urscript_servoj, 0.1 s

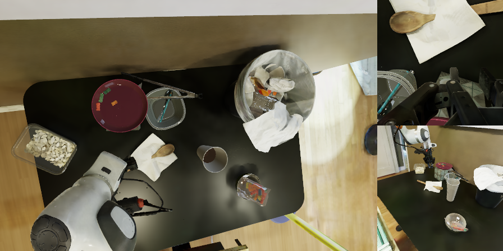R joints 26 32 -6 -106 -16 138 22, 622 198 171, 11 -20 -97, -17 96 -22, 31. Camera 761 100 821, -6 -20 -98, -7 -98 21
servoj([0.4572, 0.5557, -0.0972, -1.8452, -0.2786, 2.4088, 0.3917])
rq_move(165)

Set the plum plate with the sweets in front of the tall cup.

servoj([0.4549, 0.5211, -0.0752, -1.8602, -0.4306, 2.4536, 0.1453])
rq_move(166)
